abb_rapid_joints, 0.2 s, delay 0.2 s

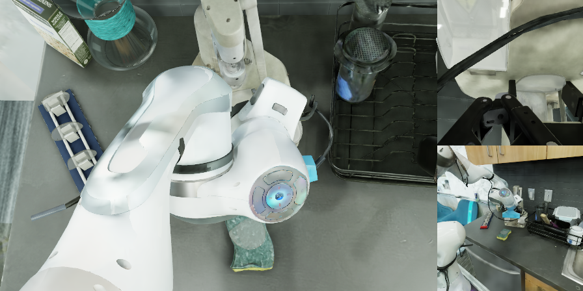R joints 57 29 -52 -122 109 158 -101, 663 47 90, 64 19 -75, -28 96 0, 57. Camera 323 -10 888, 31 11 -95, 3 -99 -10
MoveAbsJ [56.7,28.9,-51.7,-122.5,109.1,157.8,-101.1], vmax, fine, tool0;
g_MoveTo 56.5;

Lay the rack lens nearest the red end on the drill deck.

MoveAbsJ [56.9,28.6,-51.9,-122.6,109.3,157.8,-101.3], vmax, fine, tool0;
g_MoveTo 16.4;
